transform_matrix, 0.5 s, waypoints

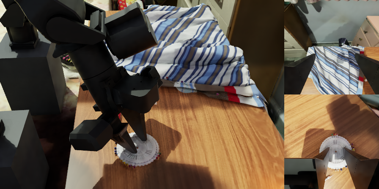R 285 -216 19, 40 -29 -87, -57 -82 1, 29. L 352 163 288, 78 -2 -62, -1 -100 2, 86. Camera 269 -542 406, 6 76 -65, 100 -7 1
right matrix: 0.715 -0.574 0.399 0.285 -0.494 -0.819 -0.293 -0.216 0.495 0.013 -0.869 0.019; gripper: 0.029
left matrix: 0.622 -0.008 0.783 0.352 0.010 -1.000 -0.018 0.163 0.783 0.019 -0.622 0.288; gripper: 0.086

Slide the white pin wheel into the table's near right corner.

right matrix: 0.723 -0.571 0.389 0.257 -0.490 -0.820 -0.294 -0.259 0.487 0.022 -0.873 0.019; gripper: 0.028
left matrix: 0.621 -0.008 0.784 0.352 0.009 -1.000 -0.018 0.163 0.784 0.018 -0.621 0.288
